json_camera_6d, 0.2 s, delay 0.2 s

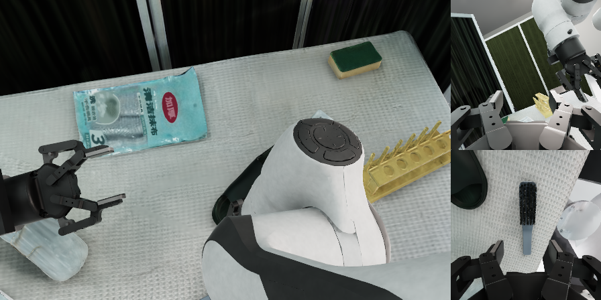R 29 175 704, -22 57 80, 43 79 -44, 60. L -171 37 676, 96 -27 -5, 27 96 -8, 62. Camera 849, 0 -49 -87
{"right": {"position": [0.029, 0.175, 0.704], "rotation": [0.879, -0.243, 0.411, 0.426, 0.788, -0.444], "gripper": 0.060}, "left": {"position": [-0.171, 0.037, 0.676], "rotation": [-0.075, -0.066, -0.995, 0.267, 0.960, -0.084], "gripper": 0.062}}

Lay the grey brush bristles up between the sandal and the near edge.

{"right": {"position": [0.032, 0.176, 0.701], "rotation": [0.882, -0.244, 0.403, 0.423, 0.787, -0.449], "gripper": 0.060}, "left": {"position": [-0.171, 0.037, 0.676], "rotation": [-0.076, -0.066, -0.995, 0.266, 0.960, -0.084], "gripper": 0.062}}
